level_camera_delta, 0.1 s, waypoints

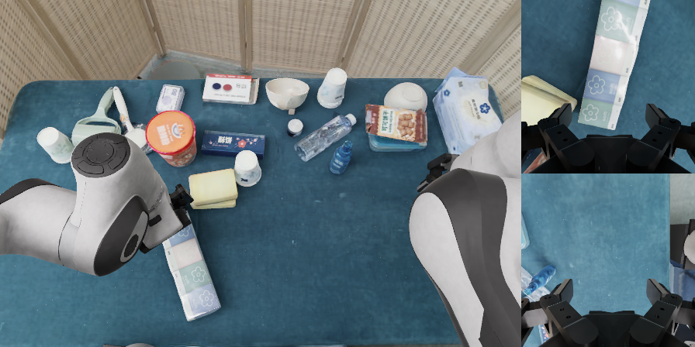R 272 547 144, -1 100 0, -11 0 -99, 85. L -196 720 176, -1 100 -2, -81 -2 -58, 85. Camera 857, 1 93 37, 100 -1 0

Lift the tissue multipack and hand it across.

L504550501502526498500
